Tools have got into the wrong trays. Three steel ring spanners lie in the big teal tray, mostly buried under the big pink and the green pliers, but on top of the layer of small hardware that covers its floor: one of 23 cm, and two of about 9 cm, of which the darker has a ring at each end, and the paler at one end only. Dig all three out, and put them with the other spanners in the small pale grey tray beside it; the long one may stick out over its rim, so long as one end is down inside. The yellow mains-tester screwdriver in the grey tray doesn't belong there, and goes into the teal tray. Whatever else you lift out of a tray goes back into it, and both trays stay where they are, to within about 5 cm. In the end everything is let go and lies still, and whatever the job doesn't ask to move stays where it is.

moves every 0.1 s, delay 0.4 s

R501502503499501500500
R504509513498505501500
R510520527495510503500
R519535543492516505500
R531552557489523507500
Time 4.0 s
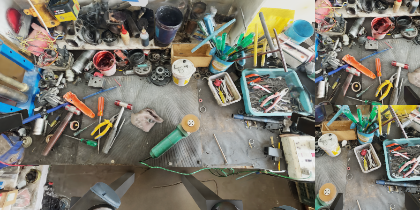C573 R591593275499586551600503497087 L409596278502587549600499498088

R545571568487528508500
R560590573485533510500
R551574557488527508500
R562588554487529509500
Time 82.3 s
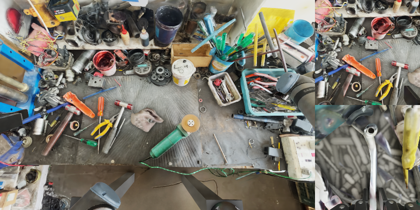C573 R653697326486599508450500413016 L409596278502587549600499498088

R499500499500499500490
hold
hold
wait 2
R498498494
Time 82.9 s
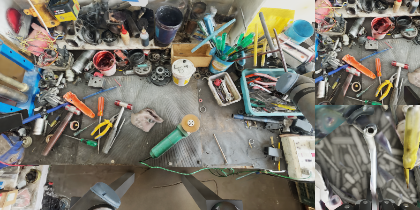C573 R653697326486599508451500413010 L409596278502587549600499498088

R497496488
R497495488
R497489488
R498484489
R498480489
R498477488
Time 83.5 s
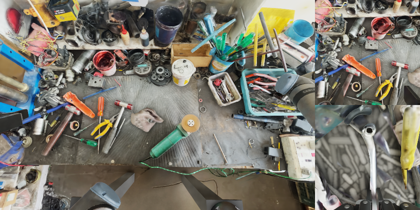C573 R653697325486599508451500413010 L409596278502587549600499498088

R499480490
R499479489503501500490
R498479489506501499490
R498479488508500499490
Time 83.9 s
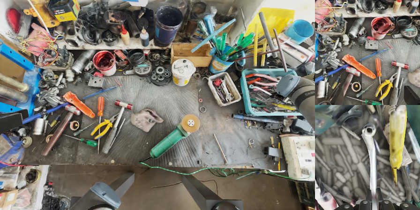C573 R652695322486599508451500413010 L409596278502587549600499498088

R497478488510500499490
R498482490509500499490
R498482490509500499490
R498481489510500499490
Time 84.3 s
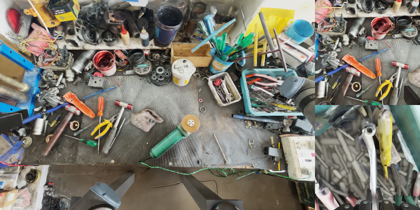C573 R651691320486599508451501413010 L409596278502587549600499498088

R497480488511500499490
R497478487512500499490
R498482490510500499490
R499486493507500499490
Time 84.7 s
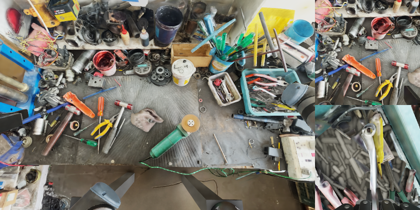C573 R650687317487598516451507413010 L409596278502587549600499498088

R500491496504500500490
R501494498
R501496499
R501496499
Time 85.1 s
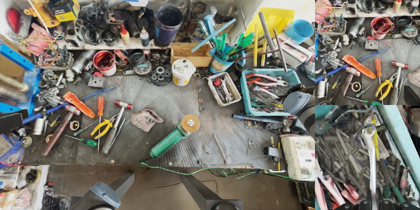C573 R649682314487596525451516414010 L409596278502587549600499498088

R501497500
R501498500
hold
hold
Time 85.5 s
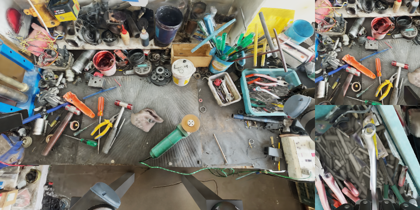C573 R649681314487595527451518415010 L409596278502587549600499498088

hold
hold
R498500501
R494500501499503500490
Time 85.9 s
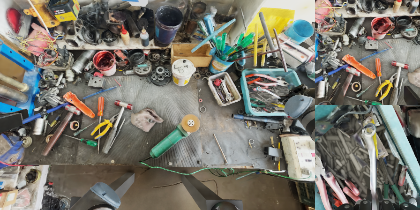C573 R649680313487595528451518415010 L409596278502587549600499498088

R487501502498506500490
R479501503496509501490
R471502504495513501490
R463502505493516502490
R456502504492520502490
R450502504491522502490
R445501503491525501490
R442501502491527500490
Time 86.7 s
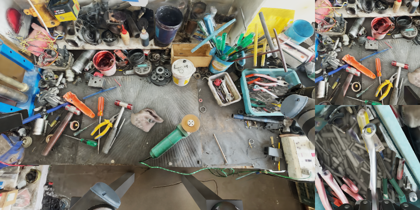C573 R645680314489596526445516418010 L409596278502587549600499498088

R440501500492528499490
R439501499492529499490
R439501497493530498490
R441500495494530498490
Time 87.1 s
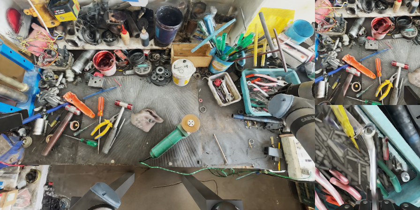C573 R634681315491597521431509428010 L409596278502587549600499498088

R443500494495529497490
R446499493496528496490
R450499493497527496490
R455499492498525496490
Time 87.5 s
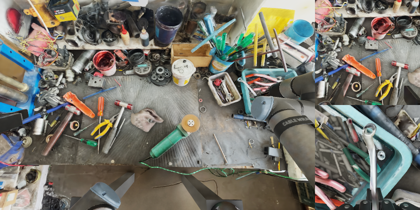C573 R620681316496599516416506446010 L409596278502587549600499498088

R461499492499522496490
R467500493500519497490
R473500494500515497490
R481500495500511498490
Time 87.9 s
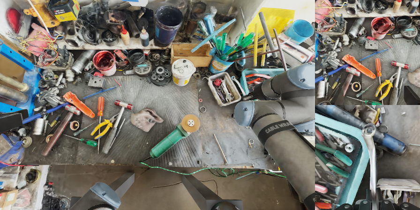C573 R607680314502599512406506467010 L409596278502587549600499498088

R487500497500507499490
R493500498500504499490
R496501498
R498501499
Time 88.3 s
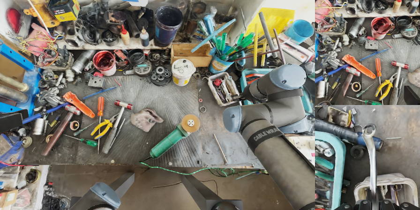C573 R598680313507599511402509483010 L409596278502587549600499498088

R499501499
hold
hold
hold
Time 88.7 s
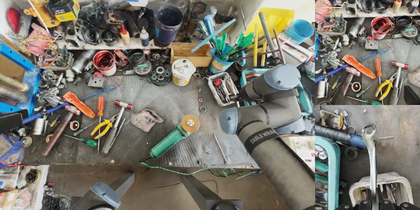C573 R596680312508599511401510488010 L409596278502587549600499498088

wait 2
R499505504497500501490
R498509507494501501490
R497514510491501502490
R498514510491501502490
R498515511490502502490
R498516512489502502490
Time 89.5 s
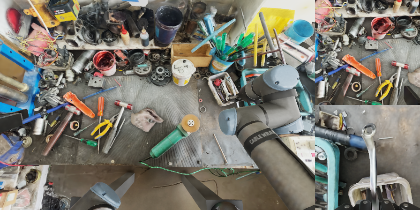C573 R596680312509599511401510488010 L409596278502587549600499498088

R498517513489502502490
R498515511490502501490
R498513508493502501490
R499511505495501501490
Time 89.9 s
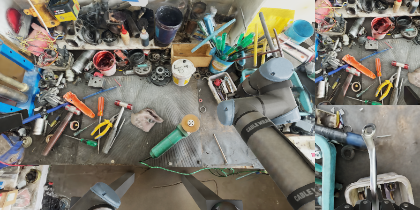C573 R595683315507600503401508488010 L409596278502587549600499498088

R500509503497501500514
R500507501499500500514
R501505501499500500514
R501503500500500500514
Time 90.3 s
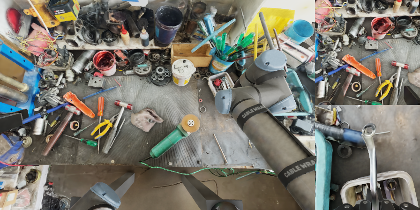C573 R594687317506600495401506489010 L409596278502587549600499498088

R500496500500500500513
R500490499
R500484498
R500480498
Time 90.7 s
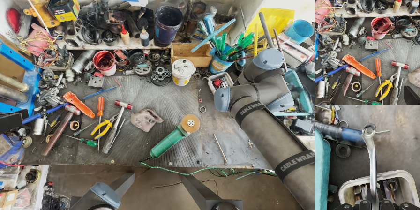C573 R594688318506600493401505489017 L409596278502587549600499498088

R500479495500500500526
R500479492500500500526
R499479489500500500526
R499479488500500500526
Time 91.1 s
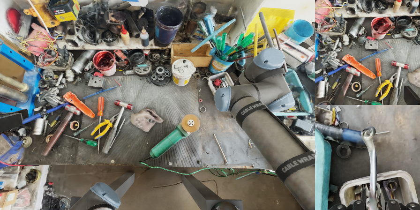C573 R594687317506600493401505489024 L409596278502587549600499498088

R499479486500500500518
R499480486
R499480485
R499481486
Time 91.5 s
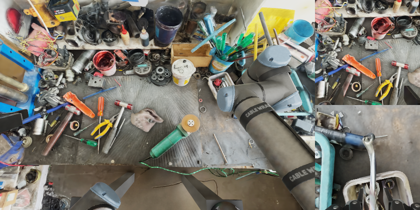C573 R594682316506600493401505489039 L409596278502587549600499498088

R499486489
R499490493
R499495496
R500497498
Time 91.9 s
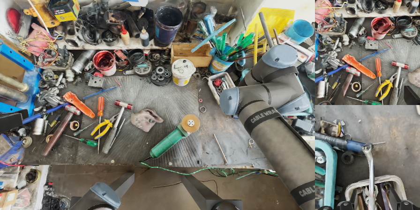C573 R594677312506600493401505489050 L409596278502587549600499498088

hold
hold
hold
hold
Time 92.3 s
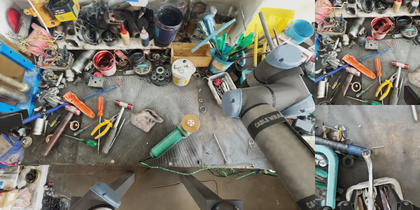C573 R594674310506600493401505489050 L409596278502587549600499498088

hold
hold
hold
hold
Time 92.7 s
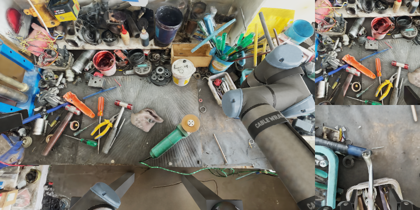C573 R594674310506600493401505489050 L409596278502587549600499498088

hold
hold
hold
hold
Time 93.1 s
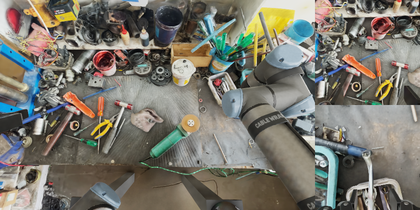C573 R594674310506600493401505489050 L409596278502587549600499498088

hold
hold
hold
hold
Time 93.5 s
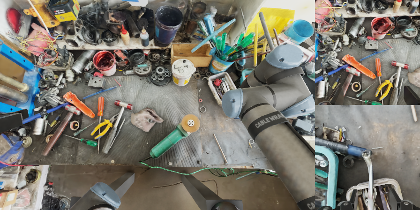C573 R594674310506600493401505489050 L409596278502587549600499498088

done
